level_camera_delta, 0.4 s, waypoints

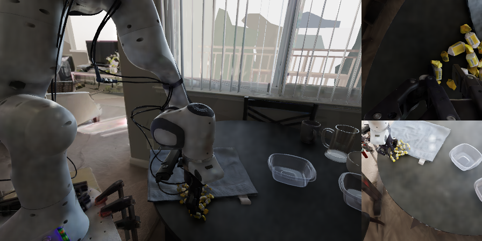R 47 521 499, -1 100 3, 32 -3 95, 30. Camera 557, 0 40 92, 100 0 0

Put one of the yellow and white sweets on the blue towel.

R505518493496499498499
